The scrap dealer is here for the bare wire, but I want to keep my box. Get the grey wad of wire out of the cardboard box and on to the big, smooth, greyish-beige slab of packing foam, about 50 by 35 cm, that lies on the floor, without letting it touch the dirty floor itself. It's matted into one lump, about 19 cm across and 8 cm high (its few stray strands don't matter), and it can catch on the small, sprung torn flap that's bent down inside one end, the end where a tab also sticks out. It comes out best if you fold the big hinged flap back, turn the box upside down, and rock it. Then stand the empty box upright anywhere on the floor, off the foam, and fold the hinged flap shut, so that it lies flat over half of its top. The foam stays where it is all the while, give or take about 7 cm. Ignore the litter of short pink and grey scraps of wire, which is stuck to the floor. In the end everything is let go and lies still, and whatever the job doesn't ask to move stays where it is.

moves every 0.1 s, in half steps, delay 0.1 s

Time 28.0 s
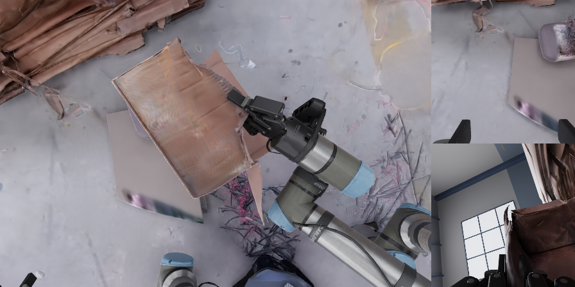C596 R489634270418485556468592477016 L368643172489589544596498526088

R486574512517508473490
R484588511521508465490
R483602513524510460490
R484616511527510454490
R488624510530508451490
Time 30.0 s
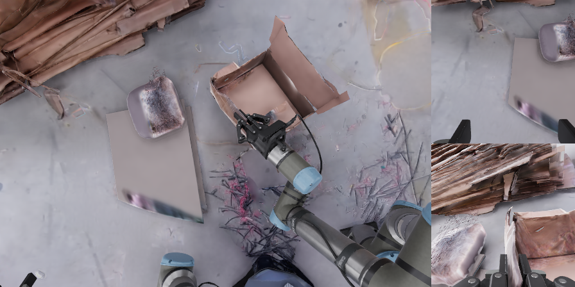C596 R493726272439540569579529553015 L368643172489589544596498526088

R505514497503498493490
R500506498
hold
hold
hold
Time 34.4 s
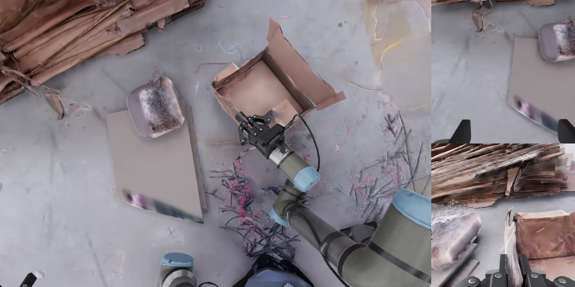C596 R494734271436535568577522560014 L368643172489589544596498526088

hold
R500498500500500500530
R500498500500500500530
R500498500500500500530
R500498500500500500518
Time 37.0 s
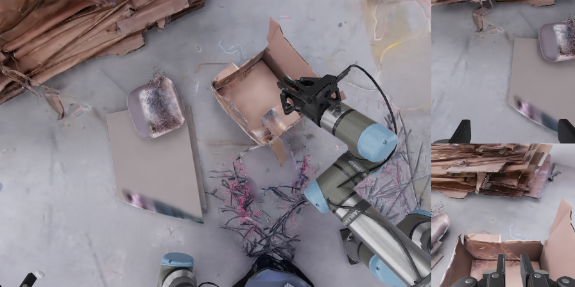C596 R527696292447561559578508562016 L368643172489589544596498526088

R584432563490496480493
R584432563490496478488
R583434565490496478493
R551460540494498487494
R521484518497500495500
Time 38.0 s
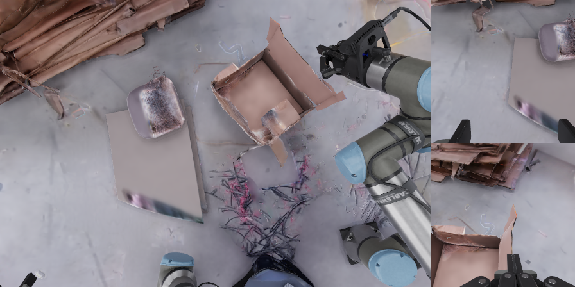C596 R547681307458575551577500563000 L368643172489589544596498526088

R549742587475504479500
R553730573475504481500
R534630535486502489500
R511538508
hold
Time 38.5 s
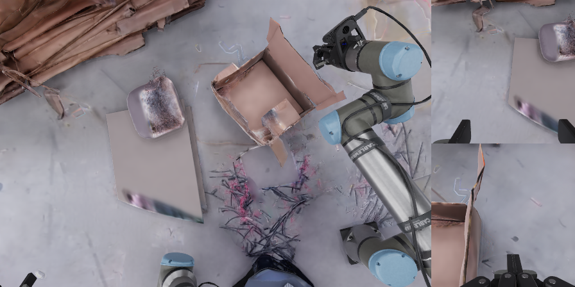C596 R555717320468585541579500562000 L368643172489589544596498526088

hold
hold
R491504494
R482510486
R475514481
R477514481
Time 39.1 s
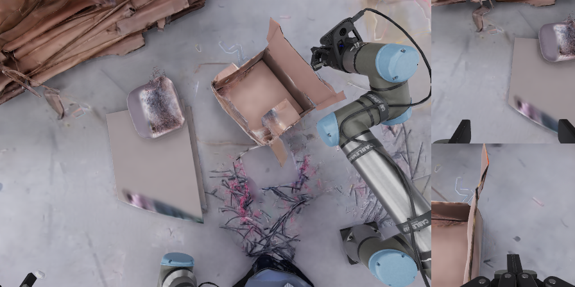C596 R553718318468585541578500562000 L368643172489589544596498526088

R477508481
R475504481
R474500479
R475500481
R477498481
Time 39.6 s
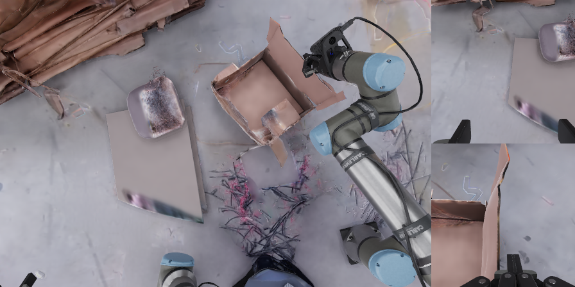C596 R547719313468585541578500562000 L368643172489589544596498526088

R477496481
R475494479
R475494479
R475498479
R475502479
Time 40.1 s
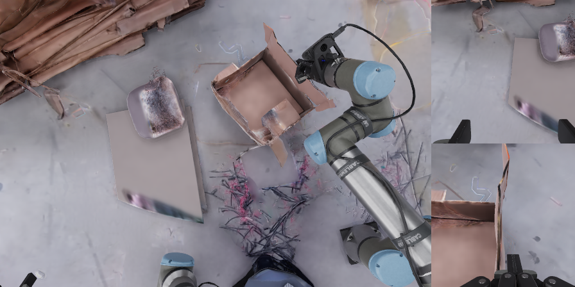C596 R542718310468585541578500562000 L368643172489589544596498526088

R474504479
R475504479
R475504479
R475506479
R474506479
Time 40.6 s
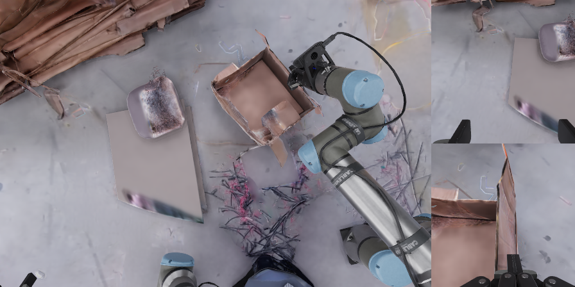C596 R536719305468585541578500562000 L368643172489589544596498526088

R475506481
R477510481
R477514481
R477518481
R479514482
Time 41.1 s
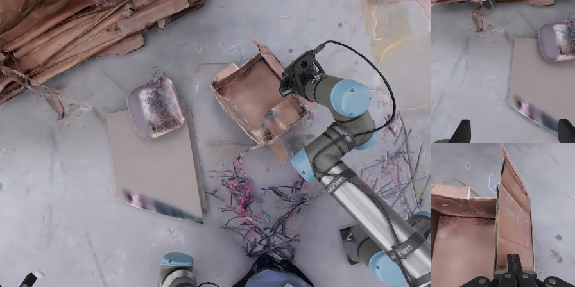C596 R531721301468585541578500562000 L368643172489589544596498526088

R481518484
R481522484
R481522484
R481524484
R483528484
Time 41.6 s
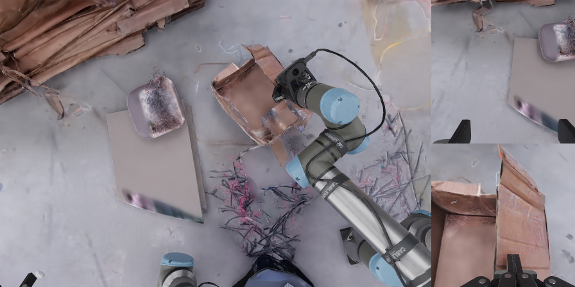C596 R526725297468585541578500562000 L368643172489589544596498526088

R484530487
R486532487
R486530489
R487532491
R491532492
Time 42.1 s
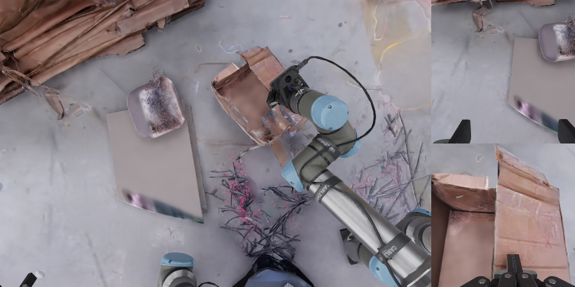C596 R523731294468585541578500562000 L368643172489589544596498526088

R493536493
R493536493
R491536492
R491534492
R491536492
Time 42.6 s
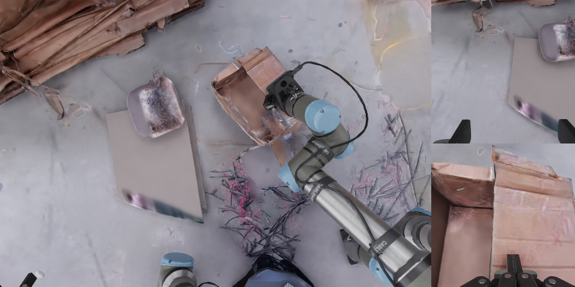C596 R520738293468585541578500562000 L368643172489589544596498526088

R493536495
R497524495
R498512498
hold
hold
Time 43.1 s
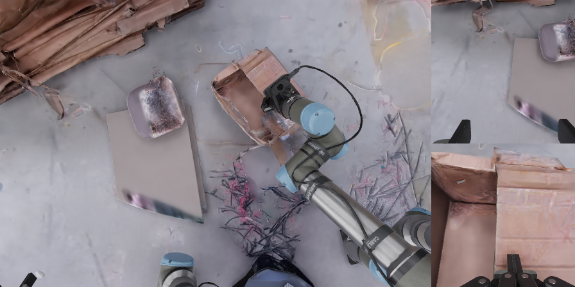C596 R519742292468585541578500562000 L368643172489589544596498526088

R513460484500500502522
R526418468500500502522
R535384456500500502540
R537384456500500500538
R535384456500500500540
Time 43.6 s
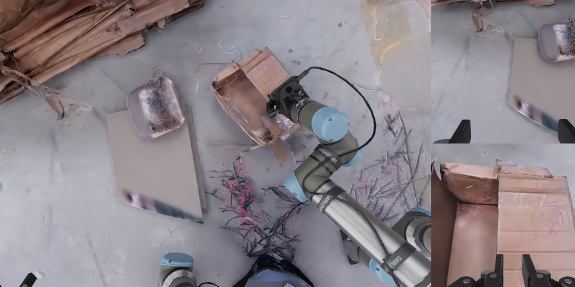C596 R524729287467585541578501562028 L368643172489589544596498526088

R535382456500500500540
R533380457502500500540
R534380458502500500528
R521424474500500500514
R510466488
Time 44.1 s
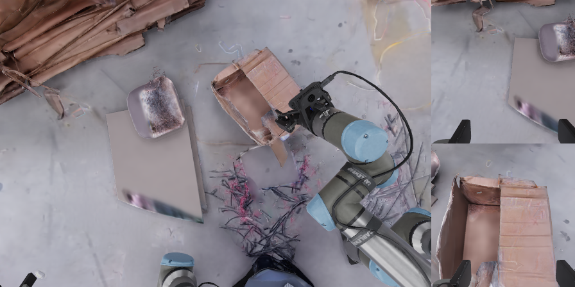C596 R532701276467585542578500562087 L368643172489589544596498526088

hold
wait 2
L497500504
L487500516498502498500
L471500535496506497500
L454504559493510495500
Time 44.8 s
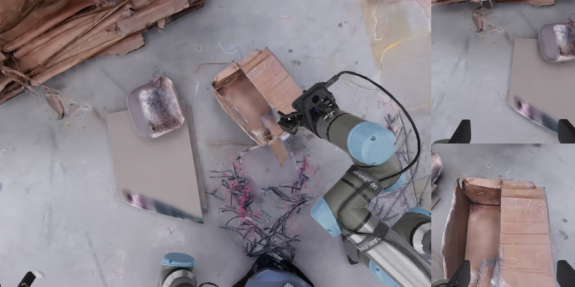C596 R532701276467585541578500562087 L366643174491590543597498525088

L441512585491512494500
L436524614489514492500
L436540647487516491500
L444560679485518493500
L458582710485518495500
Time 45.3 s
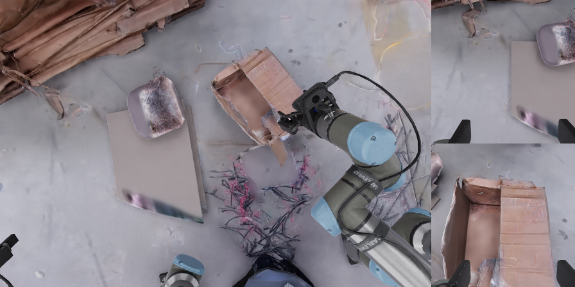C596 R532701276467585541578500562087 L353648197500593537599494516088

L484606735484518497500
L514632757482520497500
L551654768482520499500
L544608675488514500500
L571620672489512502500
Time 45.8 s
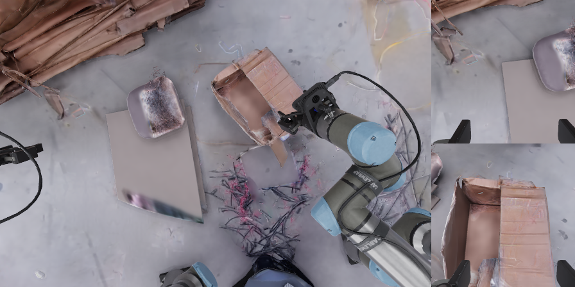C596 R532701276467585541578500562087 L354674251506597524600493502088

L601642684489514504500
L595628665489512502500
L609632645491512504500
L633650645491514504500
L624636629491512504500
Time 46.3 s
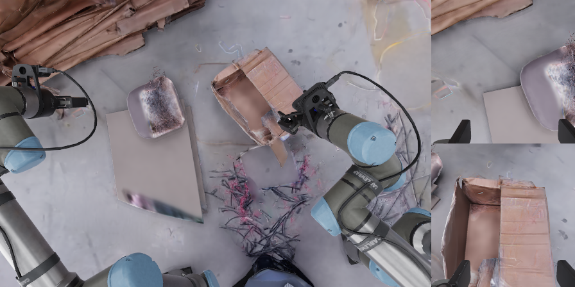C596 R532701276467585541578500562087 L374702285506598516600495493088

L627630605493510505500
L639634596493510505500
L684674614493514507500
L657646583493512505500
L620610553495508505500
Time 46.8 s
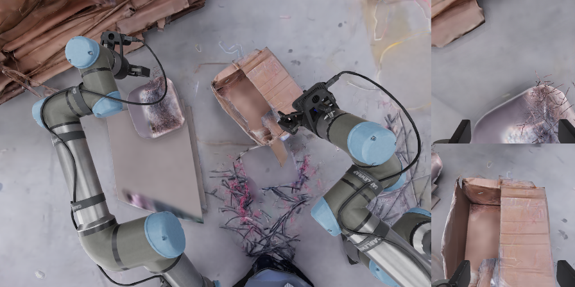C596 R532701276467585541578500562087 L411738313503600510599499483088

L576568531497504504500
L534532513
L510510502
L502504500
L502504500
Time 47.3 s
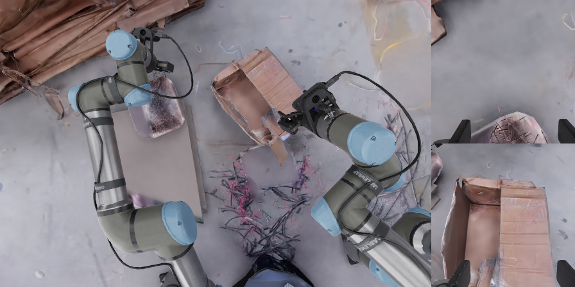C596 R532701276467585541578500562087 L420747317501600508598500482088

L502500500
hold
hold
hold
hold
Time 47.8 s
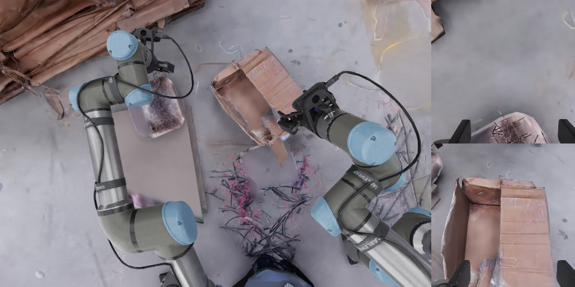C596 R532701276467585541578500562087 L420747317501600508598500482088

L500510500
L500522500
L498532500
L498528500498502500500
L500532500
L500536500
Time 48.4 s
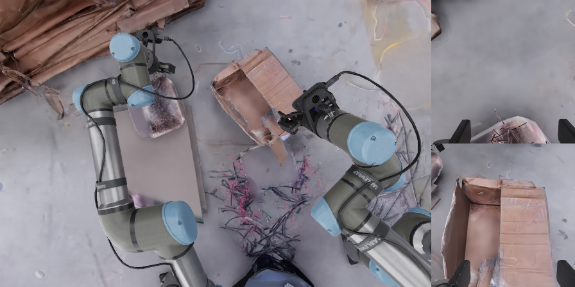C596 R532701276467585541578500562087 L420752317501600508598500481088

L498538500498500502500
L498536498
L500536498
L500534498498500500500
L500538498
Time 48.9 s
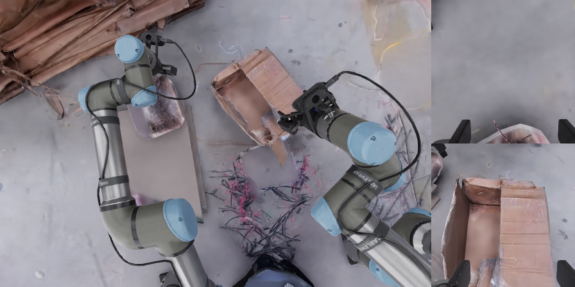C596 R532701276467585541578500562087 L420759317501600507598501481088

L498530498
L498522489
L495518481
L495512473
L491498474
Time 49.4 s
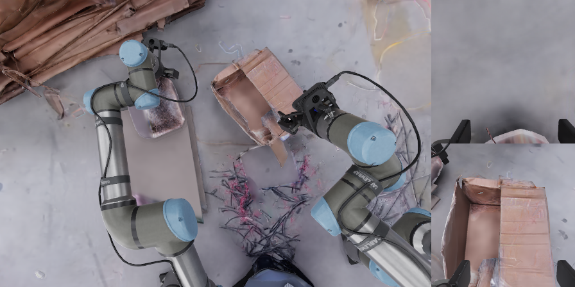C596 R532701276467585541578500562087 L420765314501600506598500481088

L491494470
L491494470
L491496470
L491496472
L494496480
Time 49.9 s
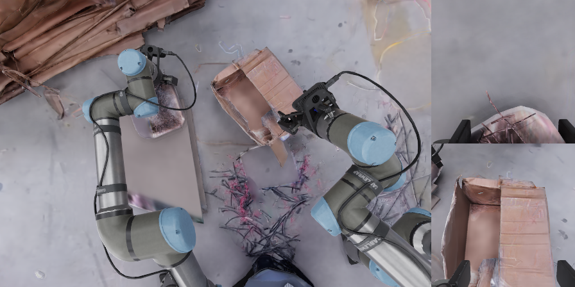C596 R532701276467585541578500562087 L419764308501600506598500481088

L495496483
L495496483
L494496480
L493494482
L493496482
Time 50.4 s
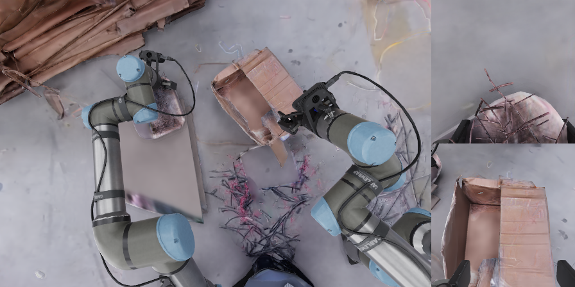C596 R532701276467585541578500562087 L418764304501600506598501481088

L493496482
L495498485
L496498487
L496498487
L496496489
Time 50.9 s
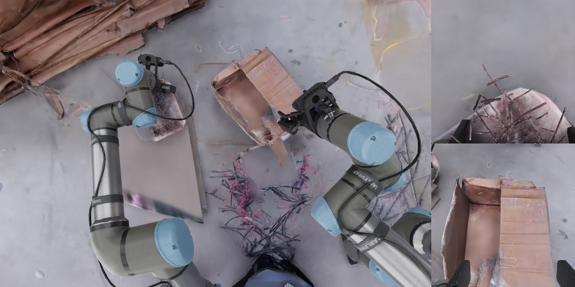C596 R532701276467585541578500562087 L417764301501600506598501481088

L496496489
L496496491
L496498491
L497498493
L497498493
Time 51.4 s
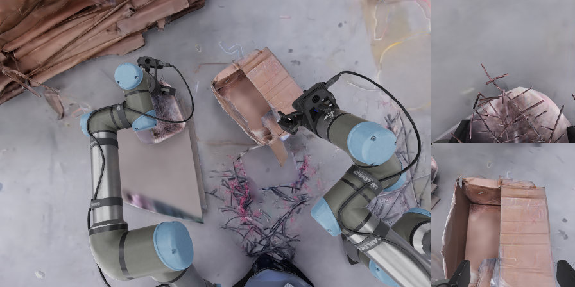C596 R532701276467585541578500562087 L417763299501600506598501481088

L497498493
L495498493
L497498493
L497498493
L497498493
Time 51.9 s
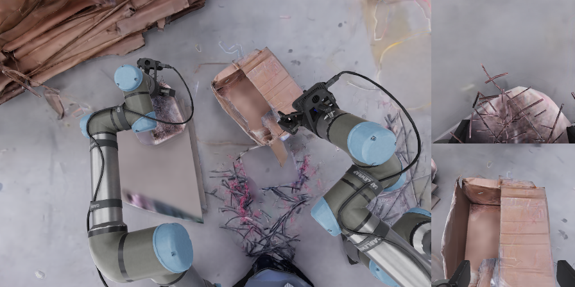C596 R532701276467585541578500562087 L417763297501600506598501481088

L497498493
L495498493
L497498493
L495498493
L497498493
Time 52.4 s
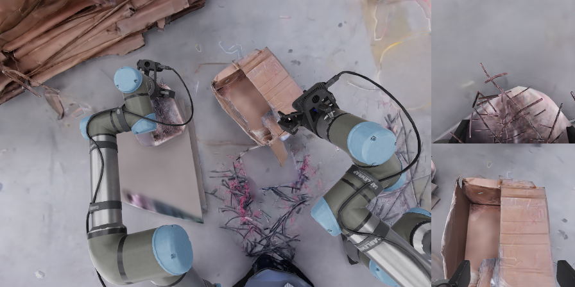C596 R532701276467585541578500562087 L417763296501600506598501481088

L497498495
hold
hold
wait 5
L498500487
L496500477498500500500
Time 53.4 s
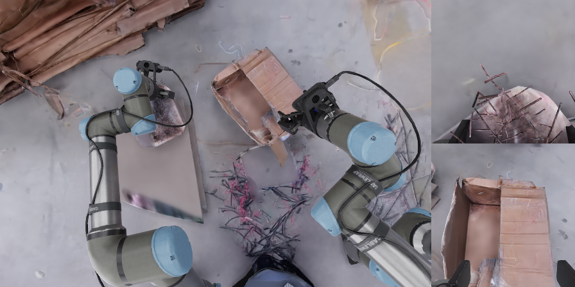C596 R532701276467585541578500562087 L416763295501600506598500481088

L495500475
L495500475
L495500473
L495500475
L494500477
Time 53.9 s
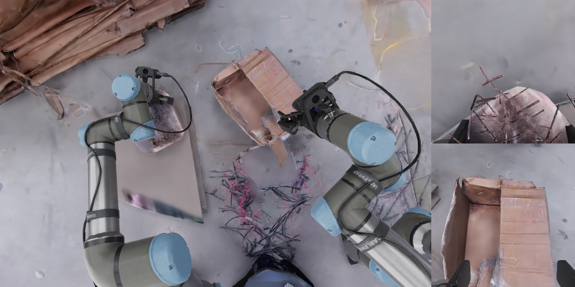C596 R532701276467585541578500562087 L415763290501600505598500481088

L495500473
L495500475
L495500475
L495500475
L497500475
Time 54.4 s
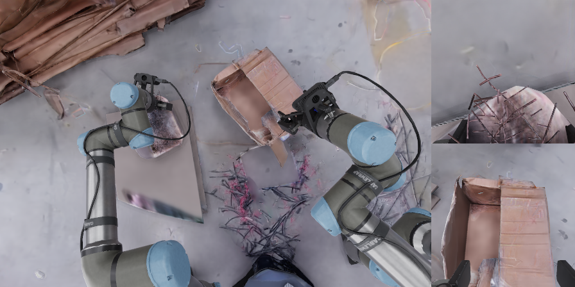C596 R532701276467585541578500562087 L414763284501600505598500481088

L495500475498498500500
L495500473
L495502475
L495502475
L495500475
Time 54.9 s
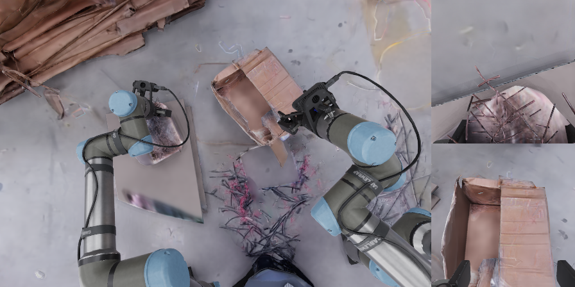C596 R532701276467585541578500562087 L413763278501600504598500482088

L495500475
L498500487
hold
L504480523
L509458547
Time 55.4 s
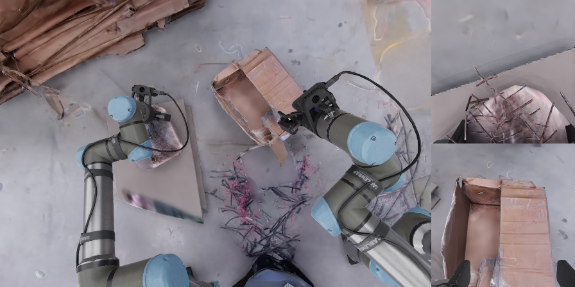C596 R532701276467585541578500562087 L412763275501600504598500482088

L509422549
L509408528
L502388511
L502376509
L501374504
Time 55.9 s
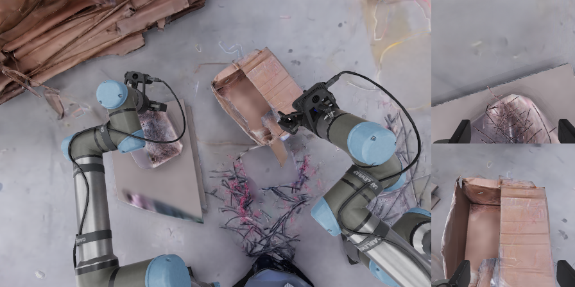C596 R532701276467585541578500562087 L413741282501600504598500482088

L503374505
L503374505
L503374505
L502418502
L502466500
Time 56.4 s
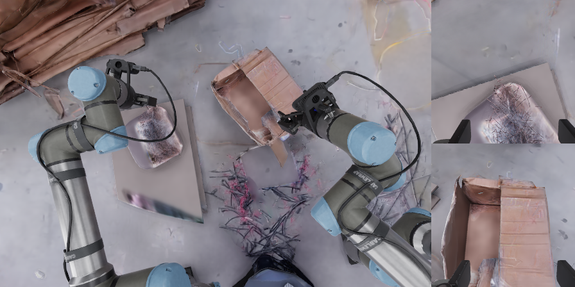C596 R532701276467585541578500562087 L413714282501600504598500482088

hold
hold
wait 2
R490516512
R468558539
R444614569
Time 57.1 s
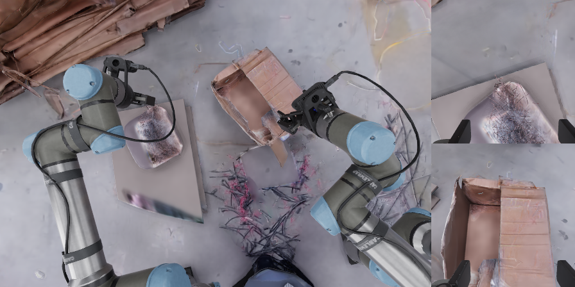C596 R530704278467585541578500562087 L414714282501600504598500482088

R435654583
R443658575
R462620552
R483558523
R495516507
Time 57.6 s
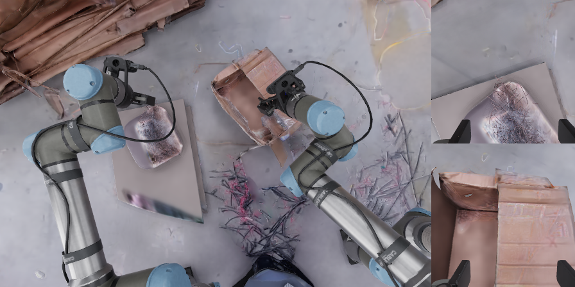C596 R520731292467585541578500562087 L414714282501600504598500482088

hold
hold
hold
R500502500500500500460
R500504500500500500460
R500506500500500500460
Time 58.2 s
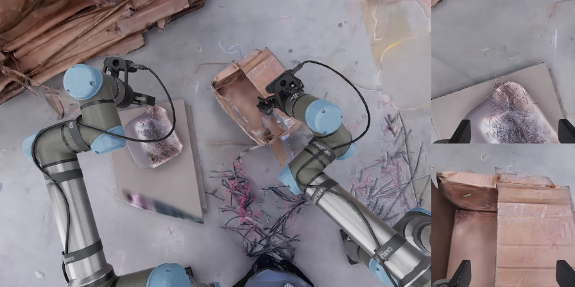C596 R520732292467585541578500562077 L414714282501600504598500482088

R500508500500500500460
R500508500500500500460
R500508500500500500460
R500510498500500500472
R500510498500500500488
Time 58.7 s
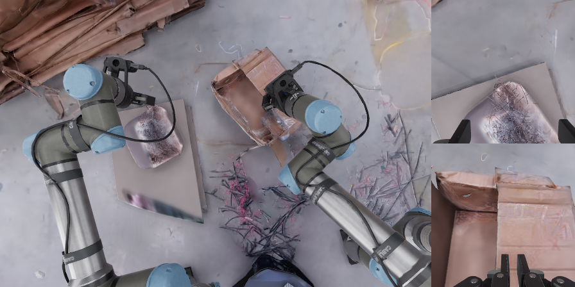C596 R519733292467585541578500562004 L414714282501600504598500482088

R500510498
R500508500
R500508498
R500508498
R500508498
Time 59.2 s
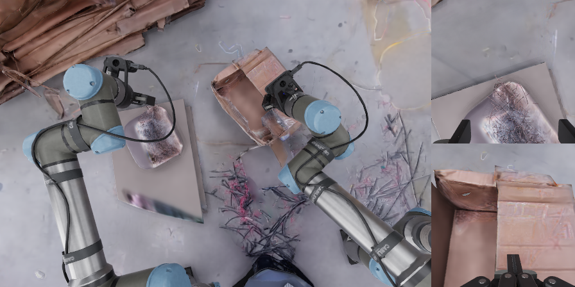C596 R519734292467585542578500562000 L414714282501600504598500482088

R500510500
R500510498
R500510498
R502508498
R500508500
